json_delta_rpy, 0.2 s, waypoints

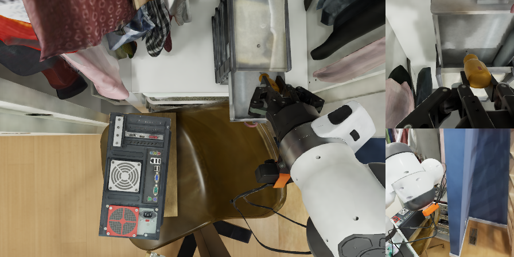R 540 168 184, 60 28 -75, -40 92 3, 26. Camera 372 317 731, 5 -7 -100, 37 -93 8

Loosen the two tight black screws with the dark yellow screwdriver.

{"arm": {"position": {"x": -22.1, "y": -3.5, "z": -28.4}, "rotation": {"roll": -6.1, "pitch": 10.8, "yaw": -0.5}, "grip": 0.00}}
